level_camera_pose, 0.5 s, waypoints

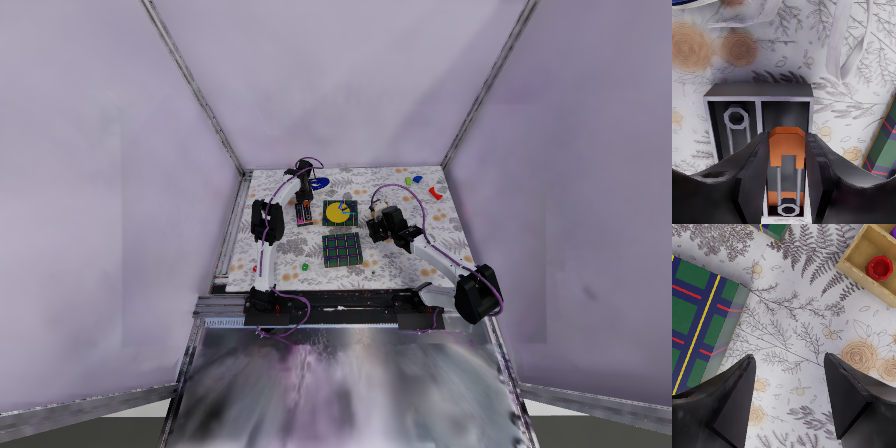R 154 843 451, -36 71 61, 87 0 50, 50. L -171 898 659, -7 92 38, 98 -1 19, 24. Camera 958, -2 86 50, 100 2 0
R538711363464571561587500550050 L457724415493592538598499519024

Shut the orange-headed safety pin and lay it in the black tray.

L457727415492592538598500519000
